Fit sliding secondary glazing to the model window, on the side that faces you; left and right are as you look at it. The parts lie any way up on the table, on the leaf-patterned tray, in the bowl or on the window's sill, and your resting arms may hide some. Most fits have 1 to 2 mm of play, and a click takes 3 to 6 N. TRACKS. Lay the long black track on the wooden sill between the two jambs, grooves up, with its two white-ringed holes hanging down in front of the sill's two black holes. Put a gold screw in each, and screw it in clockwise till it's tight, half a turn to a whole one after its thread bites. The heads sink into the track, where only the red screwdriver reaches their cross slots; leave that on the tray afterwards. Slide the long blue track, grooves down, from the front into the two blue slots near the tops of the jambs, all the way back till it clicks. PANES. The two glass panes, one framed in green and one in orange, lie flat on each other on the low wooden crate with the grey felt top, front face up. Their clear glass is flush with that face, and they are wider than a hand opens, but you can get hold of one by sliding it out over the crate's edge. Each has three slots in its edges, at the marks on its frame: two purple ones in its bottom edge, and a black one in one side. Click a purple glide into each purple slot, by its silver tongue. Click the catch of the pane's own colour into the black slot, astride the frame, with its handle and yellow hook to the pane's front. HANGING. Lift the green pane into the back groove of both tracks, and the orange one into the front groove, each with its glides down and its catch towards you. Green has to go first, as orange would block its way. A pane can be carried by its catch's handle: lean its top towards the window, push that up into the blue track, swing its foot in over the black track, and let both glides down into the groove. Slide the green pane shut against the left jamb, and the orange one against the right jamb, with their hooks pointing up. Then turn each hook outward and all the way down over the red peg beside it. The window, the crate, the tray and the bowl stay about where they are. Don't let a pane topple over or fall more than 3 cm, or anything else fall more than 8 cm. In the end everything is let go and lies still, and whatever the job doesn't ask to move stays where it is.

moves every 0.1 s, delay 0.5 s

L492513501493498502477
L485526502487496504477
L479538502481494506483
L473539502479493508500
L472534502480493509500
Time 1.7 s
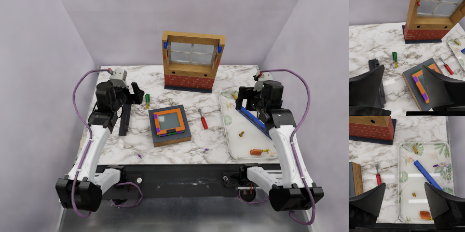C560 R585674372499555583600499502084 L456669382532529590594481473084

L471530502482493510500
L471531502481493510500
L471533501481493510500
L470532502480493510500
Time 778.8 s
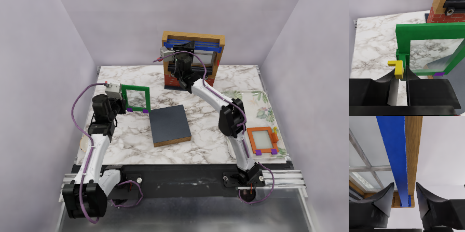C560 R524655442512498599501400498046 L440685379514533593599499485012

R500503502
R500503502
R500502502
R500502502
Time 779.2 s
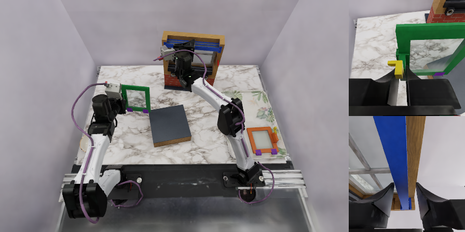C560 R524655444512498599501400498046 L440685379514533593599499485012

R500502501
hold
hold
R500501500500500500460
R500501500500500500460
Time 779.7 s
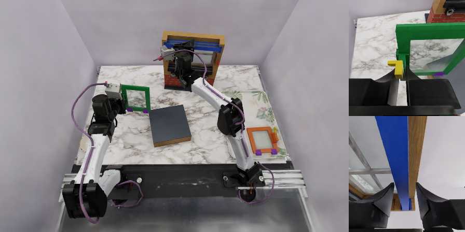C560 R524656444511499599501400499046 L440685379514533593599499485012

R500501500500500500468
R500498499501500500480
R500498499501500500480
R500498499501500500480
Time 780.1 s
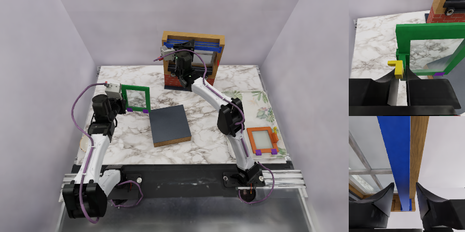C560 R524656445511499599500400499039 L440685379514533593599499485012

hold
hold
hold
hold
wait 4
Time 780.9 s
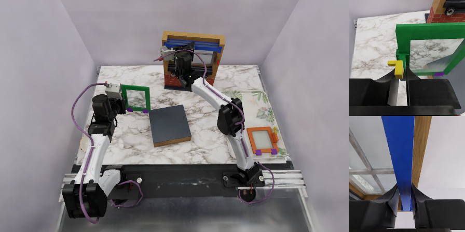C560 R524657445511500599500400500021 L440685379514533593599499485012

R498499498
R497498496
R497499494
R498499494
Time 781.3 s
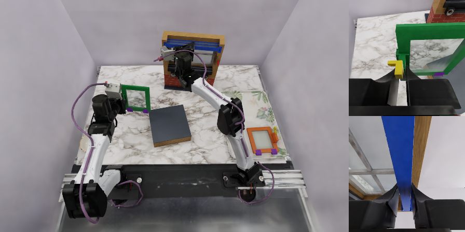C560 R524657445511499599500400499021 L440685379514533593599499485012

R500498493
R499499492
R499499491
R499499489
R499499488
R500500500500500500490
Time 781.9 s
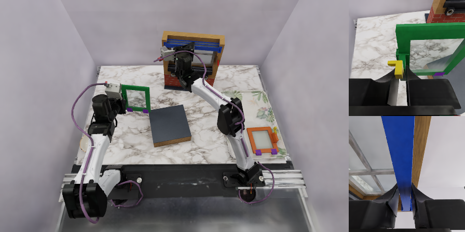C560 R524657445511498599500400498021 L440685379514533593599499485012

R500500500
hold
hold
R499499497
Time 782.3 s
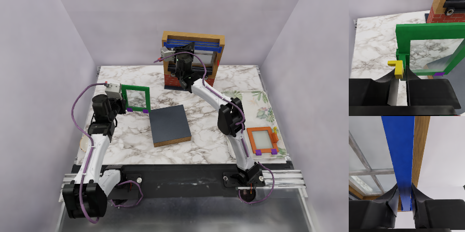C560 R524657444510496599500400496021 L440685379514533593599499485012

R499499494
R498499491
R498499488
R498500488
R498500486497500501490
R498500484496501501490
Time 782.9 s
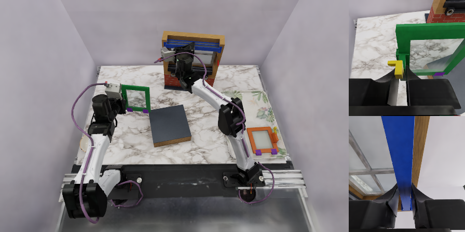C560 R524657444510496599500400496021 L440685379514533593599499485012

R498500485496502501490
R498500483496502501490
R498500482496502501490
R498500482496502501490
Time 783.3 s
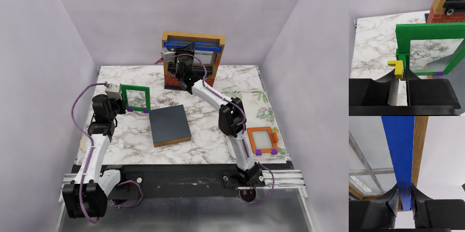C560 R524656444509494599500400494021 L440685379514533593599499485012

R498499483496502501490
R499499483496502501490
R499499485496501501490
R499499484496501501490
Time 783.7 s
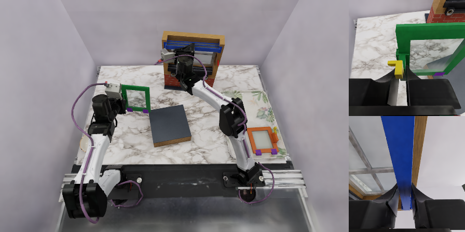C560 R524657442509495599500400495021 L440685379514533593599499485012

R499499484496501501490
R499499486497501501490
R499498485497501501490
R499498484497501501490
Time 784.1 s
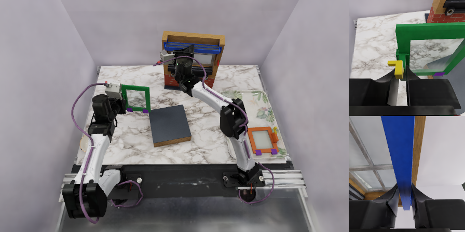C560 R523657439510496599500400495021 L440685379514533593599499485012

R499498485497500501490
R499498487497501501490
R500497490
R502495492
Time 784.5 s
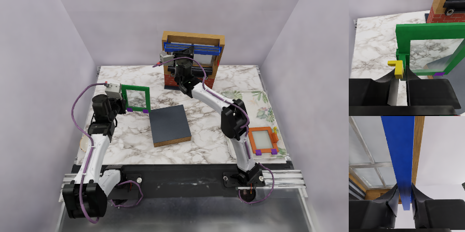C560 R523657437510496599500400496021 L440685379514533593599499485012

R502494492499501503490
R502494492499501503490
R502493493499500503490
R502489494
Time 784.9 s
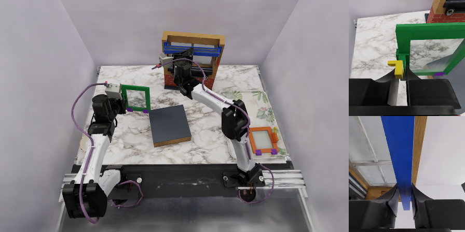C560 R522658435510498599498400498021 L440685379514533593599499485012

R503485496502500502490
R503486497503500502490
R502492499
R500498501
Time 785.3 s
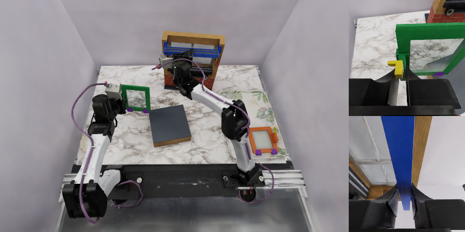C560 R522660435511501599499400501021 L440685379514533593599499485012

R499501502
R499502502
R499502502
R499502502
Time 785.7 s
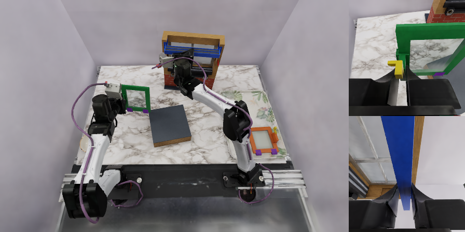C560 R522656433511500599501400500021 L440685379514533593599499485012

R499503502
R499504502
R499504502
R499505502
R499505502
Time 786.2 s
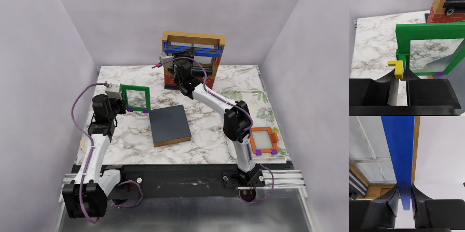C560 R523656433511499599502400499021 L440685379514533593599499485012

R499505502
R499505502
R499505501
R499505501
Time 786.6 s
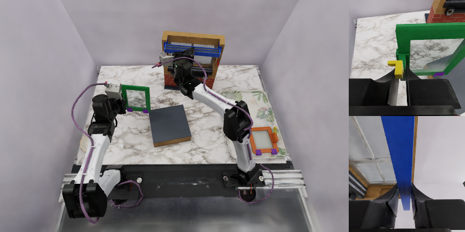C560 R523655433511499599502400498021 L440685379514533593599499485012

R499505501
R498505490500501500490
R497506478500501501490
R497504475501501509490
R498490473504501519490
R503470476508501530490
R509462479510502535490
R511465482509503537490
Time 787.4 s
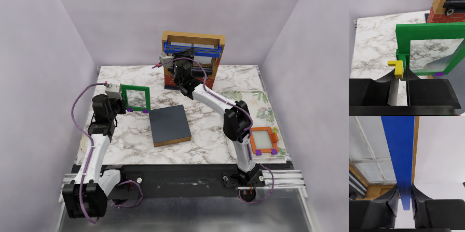C560 R523657433511499599501400499021 L440685379514533593599499485012

R509473483508502536490
R505482484506501535490
R503485484505501534490
R502485485505500534490
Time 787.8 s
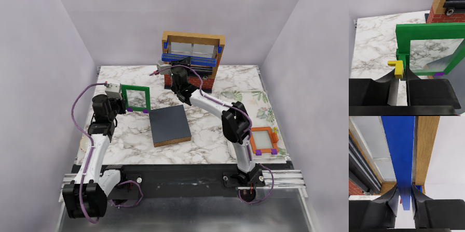C560 R519664428510503599510400502021 L440685379514533593599499485012

R503484485505500534490
R505484486505501534490
R507484487505501534490
R507484488505501534490
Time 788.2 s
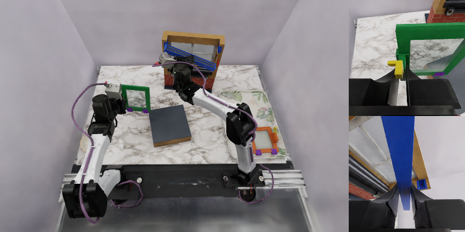C560 R521660425511500599539408495021 L440685379514533593599499485012

R506485489505501534490
R506485491505501534490
R507485492504500534490
R507486492504500533490
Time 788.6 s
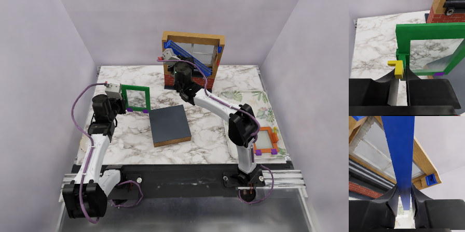C560 R520660423512500599564423493021 L440685379514533593599499485012

R507486492504500533490
R507485493505500533490
R508486494505500533490
R508486495505500533490
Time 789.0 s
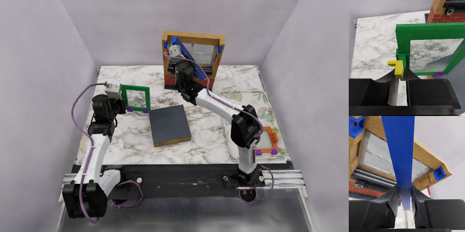C560 R520659422512500599583445490021 L440685379514533593599499485012

R507485495505499534490
R506483495505499534490
R506482495505499534490
R506482496505499534490
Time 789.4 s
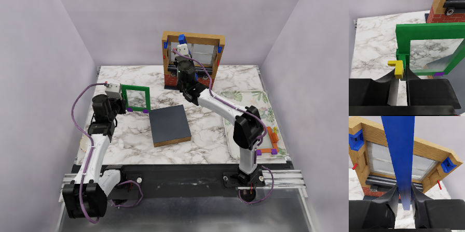C560 R520659421513501599595470488021 L440685379514533593599499485012

R506483496505499533490
R506485496505499533490
R506485497505499533490
R505483497505499534490
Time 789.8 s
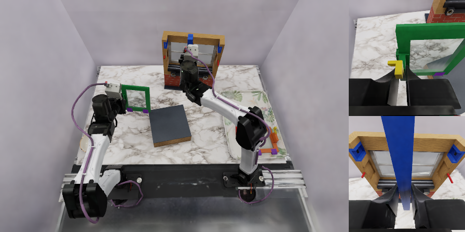C560 R521659421513501599599499487021 L440685379514533593599499485012

R505481497506499534490
R505480496506499534490
R506480496506499534490
R506479497507499534490
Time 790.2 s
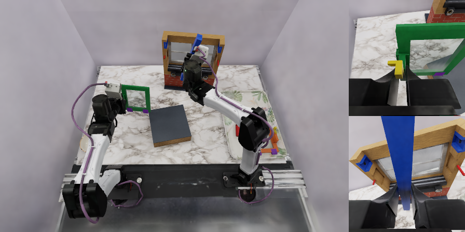C560 R522658421513502599595527487021 L440685379514533593599499485012

R506477498507499535490
R505477499508499535490
R505476500508499535490
R505475500509499535490
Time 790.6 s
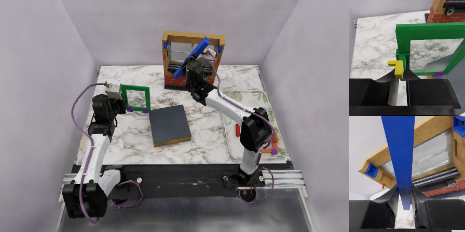C560 R522659422512503599584552488021 L440685379514533593599499485012

R505474500509499535490
R505474500509499535490
R505474500509499535490
R505476500509499535490
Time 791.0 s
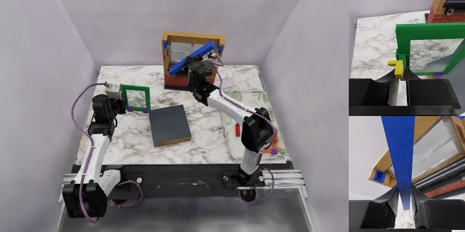C560 R522659423512504599567574489021 L440685379514533593599499485012

R505477501508499535490
R506478504508499534490
R506480508508498533490
R507483511506499524490
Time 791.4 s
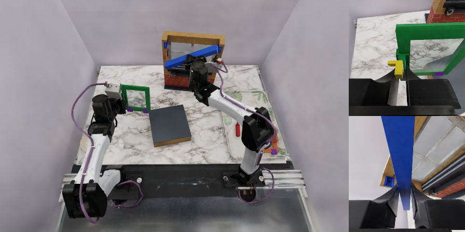C560 R522658424511503599543590492021 L440685379514533593599499485012

R506488513504499516490
R504492513503499509490
R501493513502499506490
R501491512502499504490
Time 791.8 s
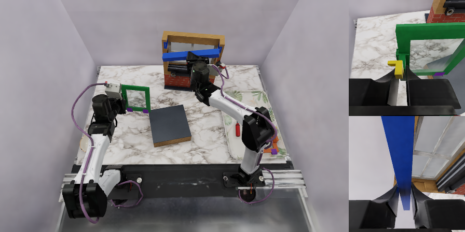C560 R523655426511501599515599497021 L440685379514533593599499485012

R501489512502499504490
R502489511502499503490
R501492508502499503490
R500494506
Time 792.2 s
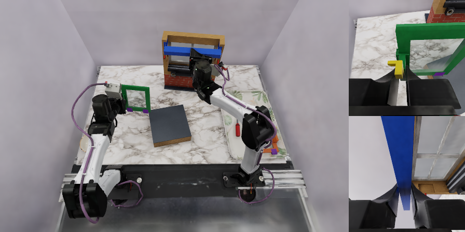C560 R525654428512500599501600500021 L440685379514533593599499485012

R499495504
R499494504
R499494504
R499494504
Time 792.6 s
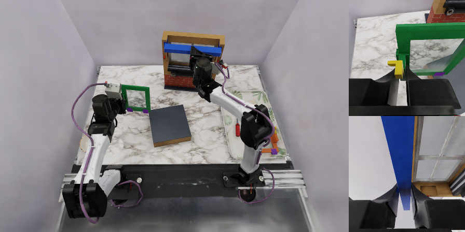C560 R526652431511499599499600501021 L440685379514533593599499485012

R500495503
R501496502
R501498501
hold
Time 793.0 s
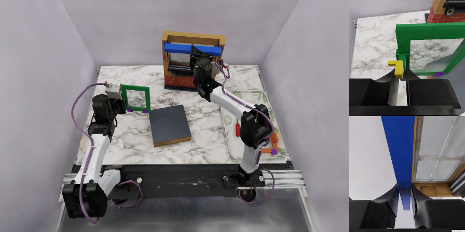C560 R526653431511499599499600501021 L440685379514533593599499485012

hold
hold
hold
hold
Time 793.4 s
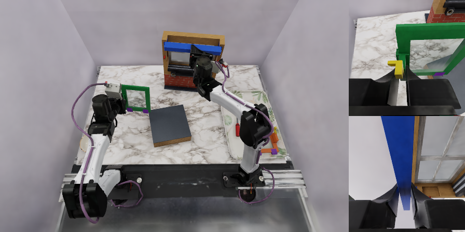C560 R526651432510498599497600502021 L440685379514533593599499485012

hold
R501502501498500499490
R502502502496501499490
R503503502495501499490
R504503503495502500490
R504505502496501500490
R503506501497501499490
R503505501
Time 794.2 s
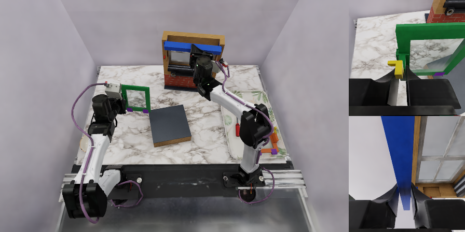C560 R526651432510498599497600502021 L440685379514533593599499485012

R502504500
R502503500
R501502500
R502502500
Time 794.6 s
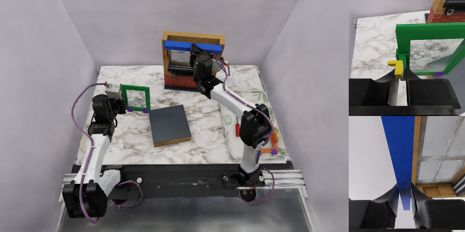C560 R526651433511501599497600499021 L440685379514533593599499485012

hold
hold
hold
hold
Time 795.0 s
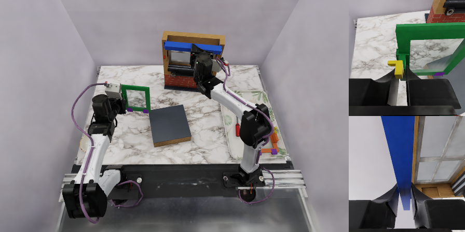C560 R527651433511503599498600498021 L440685379514533593599499485012

hold
R500501499499500501490
hold
hold
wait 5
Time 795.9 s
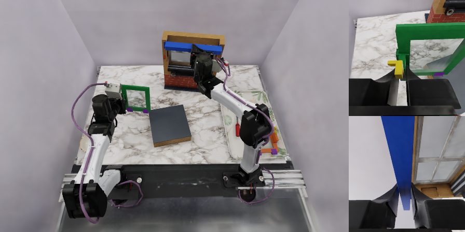C560 R527652433511503599498600497021 L440685379514533593599499485012

R500498499
R500498499
R500498499
R500498499
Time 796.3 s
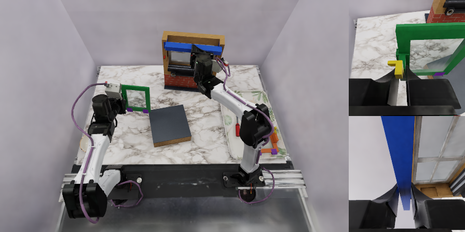C560 R527653433511504599497600496021 L440685379514533593599499485012

R500498499
R500498499
R500498500
R500498499
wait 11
R500497500499501501490
R500495499
R500495499
R502492500
R502490500
R503489501
R502489500
R502489500
R502490500
R502494500
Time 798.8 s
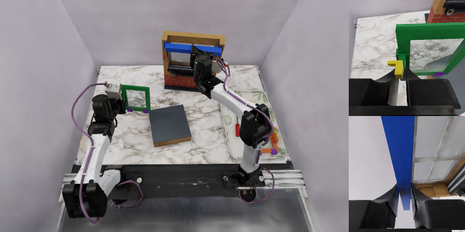C560 R527654433511507599498600494021 L440685379514533593599499485012

R502498500
hold
hold
hold
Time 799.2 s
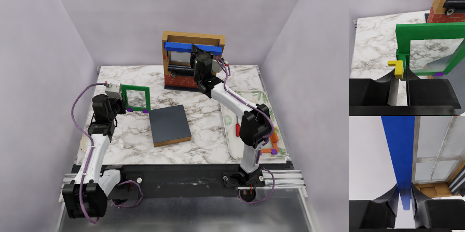C560 R527652433512506599497600495021 L440685379514533593599499485012

R498500499
R496500499500499500490
R496500499
R497500499
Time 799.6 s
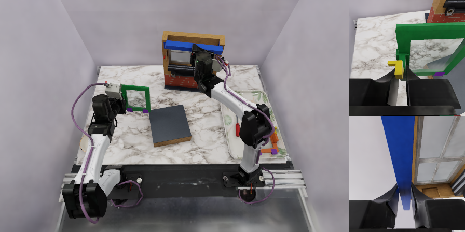C560 R527651433513505599496600495021 L440685379514533593599499485012

R497500499
R497500499
R497500499
R497500499
R497500499
R497500499
R497500499
R498500499
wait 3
R500501501
R499503501
R499504502
R499505502499500499490
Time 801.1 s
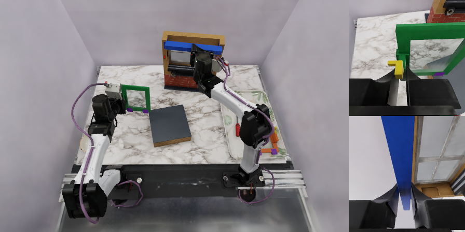C560 R527651433512505599496600495021 L440685379514533593599499485012

R498506503
R498508503
R498509504
R498510504
R497511504
R497513505498500499490
R497514505
R496515506
R496517506497500498490
R496518506497500498490
R496519507497500498490
R495521507497500498490
R495522508497500497490
R495523508496500497490
R495525509496500497490
R494526509496500497490
R494526509496500497490
R495525509496500497490
R495524508496500498490
R495523508496500498490
R495521507497500498490
R497514505
R499504501
R501498500
hold
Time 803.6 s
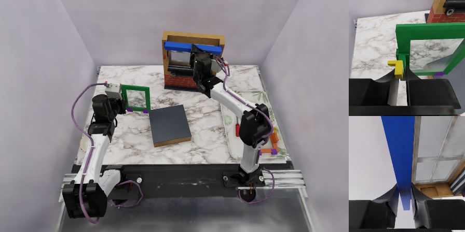C560 R526653434512506599497600494021 L440685379514533593599499485012

hold
R501498500
hold
hold
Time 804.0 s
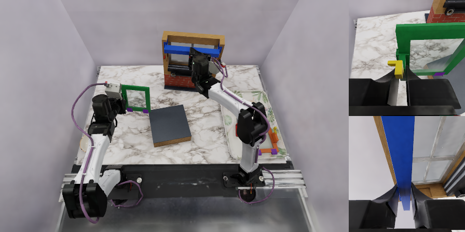C560 R525658435512509599499600491021 L440685379514533593599499485012

hold
R503497501
R505496503
R505495503
R504495502
R503493502502500501490
R504492503
R504492503
R504493503
R504492503
R504493503
R504493503
R504492503
R504493502
R503493502
R503493502
R503493502
R502490501
R502488499503499502490
R502486498503499502490
R502484496503499502490
R502481495504499502490
R503479494504499502490
R503477493504499503490
R504475492505499503490
R504473490505499503490
R505470489506499503490
R505468488506499503490
R506466487506499504490
R505468487506499503490
R506473487504500502490
R505479488503500502490
R505479489503500501490
R505479488503500501490
R505479488503500501490
R505480489
